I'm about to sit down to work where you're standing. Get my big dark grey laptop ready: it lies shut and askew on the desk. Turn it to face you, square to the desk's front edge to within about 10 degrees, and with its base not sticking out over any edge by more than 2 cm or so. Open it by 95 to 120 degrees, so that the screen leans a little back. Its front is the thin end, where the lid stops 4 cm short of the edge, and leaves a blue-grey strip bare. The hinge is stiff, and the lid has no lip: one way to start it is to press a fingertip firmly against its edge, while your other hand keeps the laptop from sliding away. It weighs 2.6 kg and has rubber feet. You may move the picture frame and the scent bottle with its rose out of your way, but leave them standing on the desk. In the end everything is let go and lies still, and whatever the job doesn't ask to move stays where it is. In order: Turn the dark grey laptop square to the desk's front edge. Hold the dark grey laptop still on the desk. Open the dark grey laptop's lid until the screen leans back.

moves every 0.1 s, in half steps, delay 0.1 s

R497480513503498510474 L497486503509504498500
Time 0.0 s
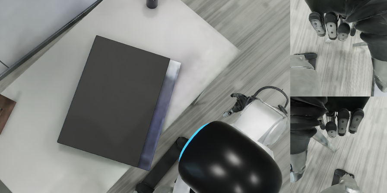C577 R571788303445576464465441427086e576705280 L482789223499546589442572462086e511711199

R496460524506496521474 L494470502516508495500
R493416536509490536489 L498436507531520488500
R490380547514486548500 L503408510542530481500
R482350548519478552500 L517386515545544473500
R480338548522474549500 L529378513542550469500
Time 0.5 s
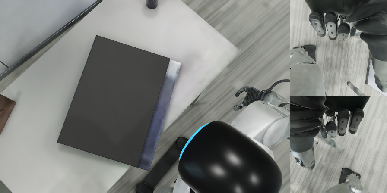C577 R575770307434565462485439422060e587695279 L484776222521527594446584488086e510704189

R450338556523466544500 L531368513537556470500
R427346565524460539500 L530362517533558471500
R389390575521464529500 L511358530532558479500
R371430582516470520500 L496358539530556486500
R356466586514480507500 L460380561524538504500
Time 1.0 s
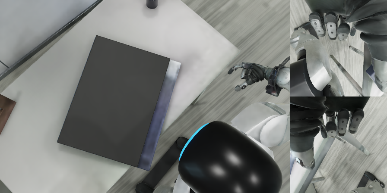C577 R562745319432555452519450416060e595682282 L488751223560502580465591523086e503693178

R358486582510486500500 L438404576517522515500
R366498563506494492500 L415448580506496523500
R377502552506496488500 L406482572495478525500
R396500528503496487500 L416506555489470522500
R413498514500496487500 L430514541487470516500
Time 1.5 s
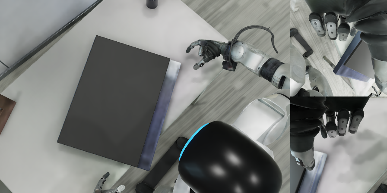C577 R530742334437558449527455415060e584688297 L473738238565507576456585530086e492691180

R440496502498496491500 L452514526490478510500
R457494501501498494500 L463508518492484506500
R478492502 L478502508497492505500
R484488505 L485494504
R489486509 L490492503
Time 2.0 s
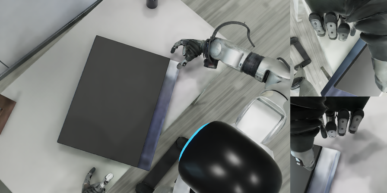C577 R521744333442561446525450417060e577691303 L466741243555516582448584518086e489694184

R489484509505498503500 L490490503
R488484510504498505500 L490490503
R488484510504498505500 L490490503
R492486509 L491490505
R496490508 L494492505
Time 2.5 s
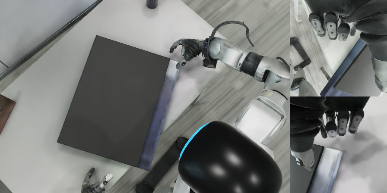C577 R520743334442561446526451417060e577691303 L465741243554516583448583518086e489694184

R497494505 L497494503
R497496503
hold
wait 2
R498514494 L501510504
R494526487 L500520510
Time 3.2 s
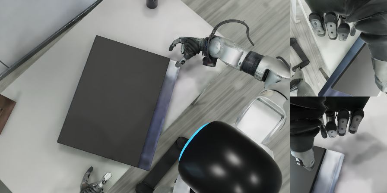C577 R519742334441561446527452416060e577691303 L465740243554516583447582519086e488695184

R495538484 L506526526
R498540481 L512530537
R495528475 L516524536
R493512469 L515516531497502500500
R487504462494494502500 L520498530506506498500
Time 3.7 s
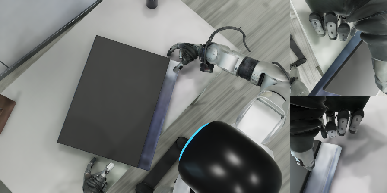C577 R517747331441561447527453416060e575694301 L467743251553513584448583520086e488699188

R486504457488492504500 L522482534515510496500
R483504454482490507500 L529466541523512494500
R480500444479488509500 L536454551532516492500
R475498435476484512500 L542442558538518490500
R471496426473482514500 L549430566547522488500
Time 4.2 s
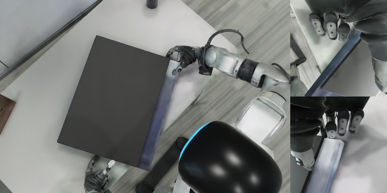C577 R517747330441561447528453416060e576694301 L467743252553513584449583520086e488700189

R469496424473480514500 L550426568548522486500
R468494423473480514500 L548424569550524488500
R468496423473480514500 L548424569550524488500
R469494424473480514500 L547424567548524489500
R469494424474480516500 L547424567548524489500
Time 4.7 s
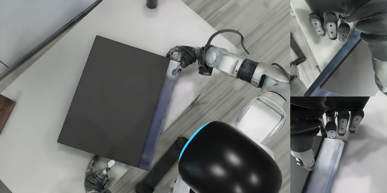C577 R517747330441560447527452416060e576694301 L467743252553512584449584520086e488700189

R469494424474480516500 L547424567548524489500
R468494426476480515500 L547424567548524489500
R468494426476480515500 L547424567548524489500
R468496426474480516500 L547424567548524489500
R468496426474480516500 L547424567548524489500
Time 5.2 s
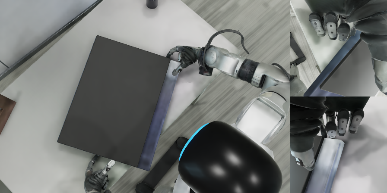C577 R517747329441560447527452416060e576694301 L467743252553512584449584520086e488700189

R468494426474480516500 L547424567548524489500
R465492423474478516500 L551418572552524488500
R463492419473476517500 L554412575555526489500
R461488421473476517500 L555402577558528489500
R460486422474476519500 L555392577560528488500
R460486422474476519500 L555392577560528488500
R459484418474476522500 L551388575562530491500
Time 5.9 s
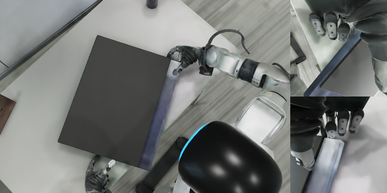C577 R517747330441561447526452416060e576694301 L467743252553511584450584520086e488700189

R459484415474474522500 L547386573565532494500
R459484415474474522500 L548390572565532494500
R462482409473472524500 L540394568568536498500
R466480404473470527500 L535398565571538501500
R468478397473468527500 L527406561573542507500
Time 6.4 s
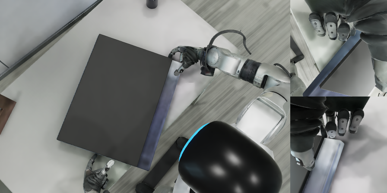C577 R519747329441561447527453416060e577693300 L466740253554507584451583525086e488699189

R467476393473468527500 L521418558569544511500
R462476397473468527500 L527426558560540510500
R462474397473466530500 L530432558552540509500
R464472395473466530500 L532436559545544507500
R467468393474464531500 L528438560543546509500
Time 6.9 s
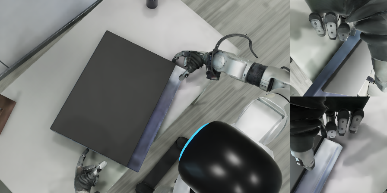C577 R522747325442559444531453417060e581692298 L460738254559500581447575539086e485700192

R467468390476462530500 L529440561542548507500
R465466391477462532500 L531444560539548507500
R465464391477460532500 L534448560536550507500
R460464401478464531500 L546446556537546504500
R459462402478464531500 L548448556533546502500
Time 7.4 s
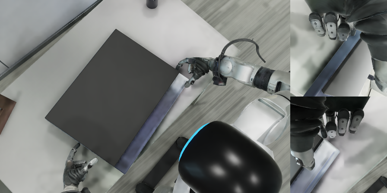C577 R526747319444556440537452421060e584690295 L454738257566502575446571545086e480701198

R457462403480464532500 L549448560530546502500
R456460405480464532500 L549448560528546500500
R456460405480464532500 L553446562528544500500
R457460406480464532500 L559446566526544500500
R456458405478464533500 L560444567524544498500
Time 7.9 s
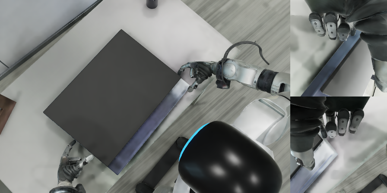C577 R528747315446555436541452423060e586689294 L450738259569508572445570545086e477700202

R454458409480464532500 L563444565526544497500
R452458410480466532500 L563450562526544494500
R454460411480466532500 L565454561526544494500
R452460413480468532500 L567454559528542493500
R452462416478470531500 L570454557529542492500
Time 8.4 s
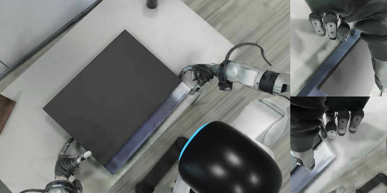C577 R529747314448555434544452424060e587689293 L449739261570513570444572542086e475699204

R453462417478470531500 L570454554529540492500
R454464419478472531500 L569456552528540490500
R454464419479472528500 L569456552528540490500
R455466420479472528500 L567458551528538490500
R455466420479472528500 L569458550528538490500
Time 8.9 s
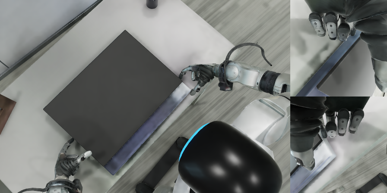C577 R529747313449555434545452425060e587689293 L449740261570515570444572541086e474699204

R455466420479472528500 L567458551528538490500
R455468420477474526500 L566460549528538490500
R457468422477474526500 L568460548528536490500
R457470422479474525500 L568460548528536490500
R457470422479474525500 L568460548528536490500
R458470423479474525500 L565460548528536490500
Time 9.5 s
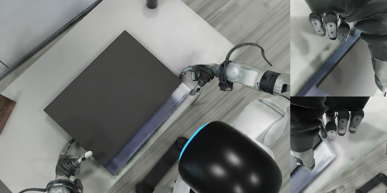C577 R529747313449555434545452425060e587689293 L449741261570515570444573540086e475699204

R458472423479474525500 L565462548527536488500
R458472423479474525500 L566464547525536490500
R460472422478474523500 L566464547525538490500
R460474422478476523500 L566462547525536490500
R461474424478476523500 L566462547525536490500
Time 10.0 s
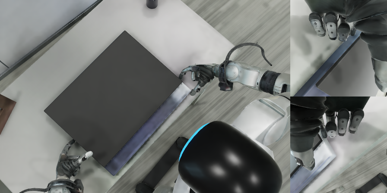C577 R529747313449555434545452425060e587689293 L449742260570516570444573539086e475699205

R459474425478476523500 L565460548528536490500
R459474425478476523500 L565458548528536490500
R459474425478476523500 L565458548528536490500
R459474425478476523500 L565458548528536490500
R459474425478476523500 L565458548528536490500
R459474425478476523500 L565458548528536490500
R459474425478476523500 L565458548528536490500
R459474425478476523500 L565458548528536490500
R459474425478476523500 L565458548528536490500
R459474425478476523500 L565458548528536490500
R459474425478476523500 L565456548528536490500
R459474425478476523500 L565456548528536490500
R461474426479476522500 L559460544525534490500
R462474428479478522500 L553462539525532490500
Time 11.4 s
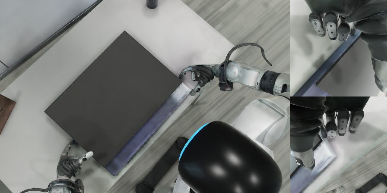C577 R529747313449555434545452425060e587689293 L449742260570517570444573538086e475700204

R465476435481480521500 L545466533522528492500
R470478442482480520500 L537472526518524493500
R480484460486486514500 L523480515513518494500
R488488476492490509500 L505488503507510496500
R496492493497496505500 L497494497504504499500
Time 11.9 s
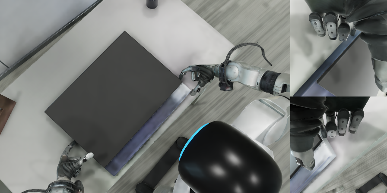C577 R529747313449555433546452425060e587688293 L450742259571515569446574540086e475699204

R506498508498500501500 L489502493498500501500
R515484519 L480488485
R522472526 L471474477
R504468517508494504526 L488474469507504518500
R482470500515486506526 L507480471517506533500
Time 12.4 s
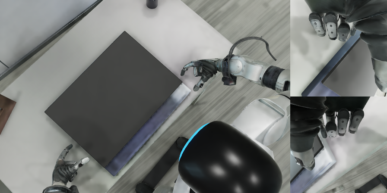C577 R531743316451555432549453426066e587687295 L447740255571516568446574540086e475698202

R453474468525470508512 L560470485541502531500
R438476450532458510500 L593450504561496525500
R437496420525456508500 L597434521567476497500
R443512399515458503500 L582426534568462476500
R449520387508464504500 L557432528556454454500
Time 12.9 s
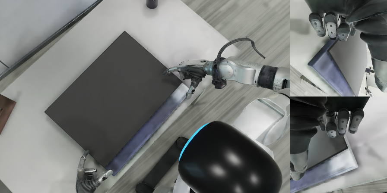C577 R518738306465565433571471436083e585688296 L466734252562493578436554555086e493701188

R452518381507466505500 L545444520545452445500
R454512377505468506500 L530452514535452438500
R454506375506470508500 L529458513531454431500
R461512380508474504500 L526468513523456427500
R470520385512478498500 L529474513516460422500
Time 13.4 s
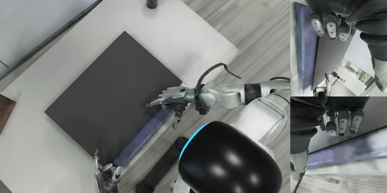C577 R508740285476568431584479450083e580695294 L473726254521456587443567547086e509702185

R483522410508484494500 L534490519504464419500
R494518430506488492500 L540502524494468417500
R513522459501492486500 L543520527482476427500
R524526473497496484500 L544532526472482435500
R530528483495500481500 L539534520471488452500
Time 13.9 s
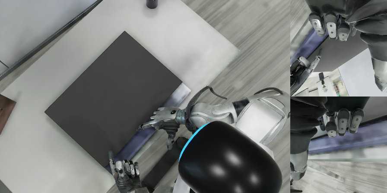C577 R505744273486574434587478456083e575702290 L479727257470463588475592530086e519701186

R531528485495500481500 L538532515473492460500
R533526483493500482500 L530522512481496474500
R532524482493500482500 L526514510489500480500
R526520481493500485500 L522506511496502488500
R525518483494500487500 L519500510501502492500
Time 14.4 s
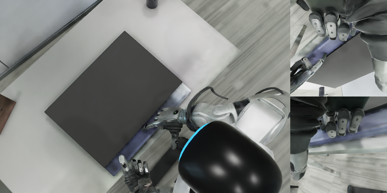C577 R508748274491575435585471455083e576701290 L482733258459487590493599511086e521703188

R523516481493500488500 L516496510503502495500
R523516481493500488500 L515496509505502496500
R523518481494500487500 L515496509503502495500
R523518481494500487500 L515496509503502495500
R523518481494500487500 L511498507
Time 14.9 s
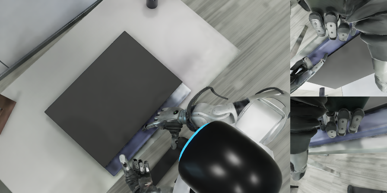C577 R508748274491575434585471455083e576701290 L483733258459488590495599511086e522703189

R523516484494500487500 L508500504
R523516484493500488500 L504500502
R523516484493500488500
R523518481493500488500
R522518482494500487500
R523518484494500487500 L501504502
R523516481493500488500 L503510500
R523516481493500488500 L497516500498498501500
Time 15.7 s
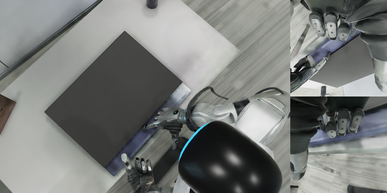C577 R508748274491575434585471455083e576701290 L485733259459487590497599512086e522703189

R522518482493500488500 L492520499495498504500
R523518484494500487500 L492518499494500505500
R522518482494500487500 L490510500495500507500
R522516482493500488500 L488504502497498505500
R523516481493500488500 L486502501499498506500
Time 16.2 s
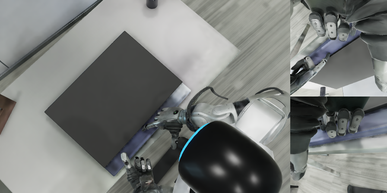C577 R508748274491575434585471455083e576701290 L484734260458487590497599513086e522704190

R523516481493500488500 L486504501497498505500
R523518484494500487500 L487504500
R522518482494500487500 L488502502498498504500
R523518481493500488500 L492504499
R523518481493500488500 L483498504501498507500
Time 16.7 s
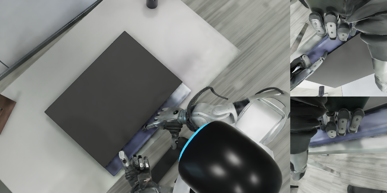C577 R508748274491575434585471455083e576701290 L482734261457486589496599513086e521705191

R522516482493500488500 L474490509505496509500
R522516482493500488500 L477492506504496507500
R522516482493500488500 L478492505502496506500
R522516482494500487500 L478490505504494507500
R522516482494500487500 L478488505504494507500
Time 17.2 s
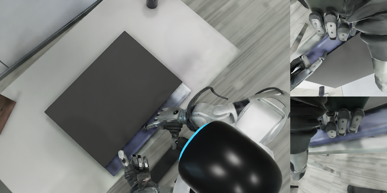C577 R508748274491575434585471455083e576701290 L482734261459486590495599513086e520705191

R522518482493500488500 L480486504504494507500
R523518484493500488500 L480484504504494507500
R523518481493500488500 L478484505504494507500
R522516482494500489500 L480486504504496507500
R522516482494500489500 L480486504505496506500
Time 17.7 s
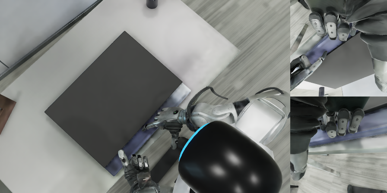C577 R508748274491575434585471455083e576701290 L482734261458487590496599512086e520705191

R522516482493500488500 L480486504506494508500
R522516482493500488500 L480486504506494508500
R522516482494500487500 L478486502506494508500
R540530483492502478500 L468478505509492511500
R557544482491504466500 L459470507513490515500
R573552479488504460500 L455458514517488517500
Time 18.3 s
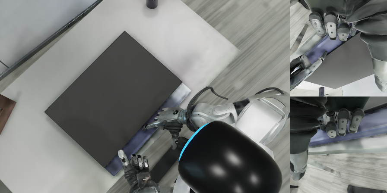C577 R508748274491575434585471455083e576701290 L482734261458488590496599512086e520705191

R583556476486504455500 L449446516524486519500
R592560471484502449500 L444434520529486523500
R603564468483502444500 L439420524536484525500
R603564465481502446500 L435410528540484527500
R603562465480502444500 L432398530544482529500
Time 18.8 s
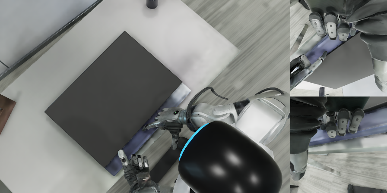C577 R508748273491575434584470455084e576701290 L482734261459488590496599512086e520706192

R603562465481502446500 L432394530544482529500
R603562465481502446500 L432388530543482527500
R601562466481500446500 L434386530541484526500
R603562465481500446500 L434386530540484524500
R603562465481500446500 L437384531537484524500
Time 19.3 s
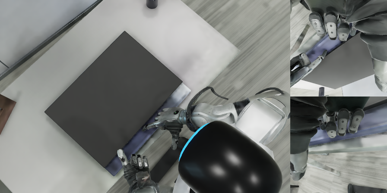C577 R508748273491574434584470455084e576701290 L482733261458490590498599510086e520706192

R603562465481500446500 L439384529536486522500
R601562466481500446500 L439384529535486521500
R601562466481500446500 L442386530532486517500
R601562466483500447500 L442390530530486517500
R601562466483500447500 L444390530530488517500
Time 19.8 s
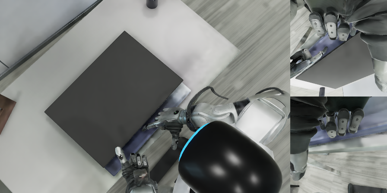C577 R509748273491574433584470455084e576701290 L481728262458496591502600506086e517707192

R591558469486502452500 L463438515521490514500
R579552474487502456500 L480484501512492508500
R569548477490502462500 L494512492505496506500
R560542479491502466500 L507532489494502505500
R560544479491500466500 L513538481511502517500
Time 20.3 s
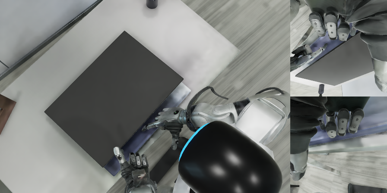C577 R509748273491574433584470455084e576701290 L481726262457494590503600508086e518706191

R563544479491502466500 L517540473532500530500
R563544479491502466500 L509528477526500528500
R563544479491502466500 L501512492511500520500
R563544479491502466500 L497500500500502510500
R563544479491502466500 L499504498
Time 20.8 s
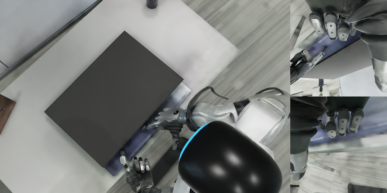C577 R509748273491574433584470455084e576701290 L483731259457476587492597523086e523702188

R563544479491502466500 L497504497
R563544479491502466500 L497504497
R563544479491502466500 L499504498
R563544479491502466500
R563544479491502466500
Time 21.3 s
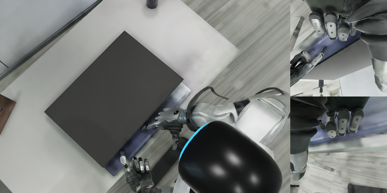C577 R509748273491574433584470455084e576701290 L483731259458476588490597522086e523702188

R563544479491502466500
R563544479491502466500
R563544479491502466500 L496504498516500507500
R563544479491502466500 L493508495533500515500
R563544479491502466500 L478512505534498516500
R563544479491502466500 L466506518531500516500
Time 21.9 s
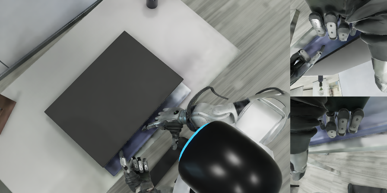C577 R509748273491574433584470455084e576701290 L482732259460464584485593533086e523703189

R563544479491502466500 L465484521524500511500
R563544479491502466500 L473466514522500508500
R563544479491502466500 L479428506527496511500
R563544479491502466500 L478392502538496518500
R562544478491502466500 L473364504546492525500
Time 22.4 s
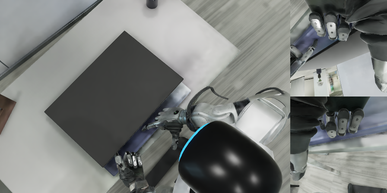C577 R509748273491574433584470455084e576701290 L478730262464452580480587544086e520706192

R563544479491502466500 L468358508547490526500
R563544479491502466500 L462360513547486526500
R563544479491502466500 L456366515547486526500
R563544479491502466500 L448378522540484524500
R563544479491502466500 L443386526534484519500
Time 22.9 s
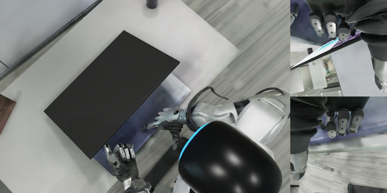C577 R509748273491574434584470455084e576701290 L474709265471431566467573561086e519707193

R563544479491502466500 L437394533524484511500
R562544478491502466500 L431400536518484506500
R563544479491502466500 L425410541513484503500
R563544479491502466500 L420418542511484501500
R562544478491502466500 L416430546513484500500
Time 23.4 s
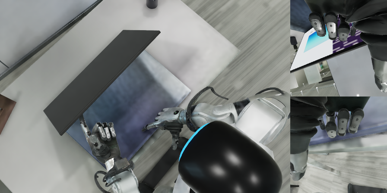C577 R509748273491574434584470455084e576701290 L462693276472425560458565563086e506713205

R563544479491502466500 L411440546513482500500
R563544479491502466500 L407450550512482498500
R563544479491502466500 L404460553510482500500
R563544479491502466500 L401472555508482501500
R563544479491502466500 L401482555507482502500
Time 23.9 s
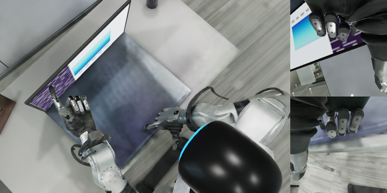C577 R509748273491574434584470455085e576701290 L444684292468423554454563562086e490712223

R563544479491502466500 L410494545504484502500
R563544479491502466500 L422496538506484501500
R563544479491502466500 L440498521503486500500
R563544479491502466500 L453496512503488500500
R563544479491502466500 L467494498501490502500
